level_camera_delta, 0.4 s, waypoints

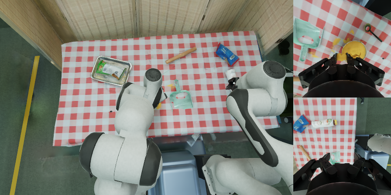R 400 870 260, -1 100 1, 6 1 -100, 85. L 33 1076 326, 1 100 0, -88 1 -47, 31. Camera 1175, 0 96 29, 100 0 0

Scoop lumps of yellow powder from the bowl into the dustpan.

L576491511500489501501
